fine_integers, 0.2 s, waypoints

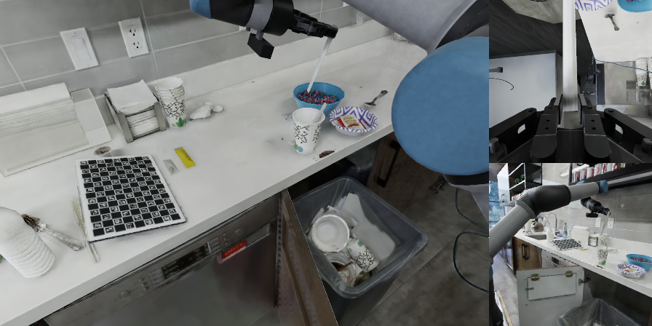R 667 8 335, -25 -91 -34, 96 -26 0, 20. Camera 179 514 524, 67 -38 -64, -52 -85 -5
66707,799,33526,16828,12886,-11877,1999

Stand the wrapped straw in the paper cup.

66864,825,32742,16830,12880,-11865,1983
